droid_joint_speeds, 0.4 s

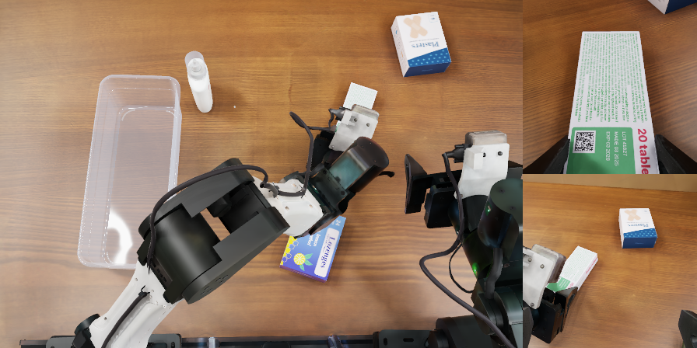R joints 8 31 27 -25 2 0, 252 -227 203, 87 6 -49, 7 -100 0, 96. L joints -56 127 65 23 -28 -20, 363 -129 21, 77 -29 -56, -36 -93 -1, 50. Camera 6 38 904, 31 -2 -95, -2 -100 1

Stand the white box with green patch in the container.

[0.00, 0.00, 0.00, 0.00, 0.00, 0.00, 0.00, 0.15, -0.60, -0.27, -0.55, 0.22, 0.37, 0.50]
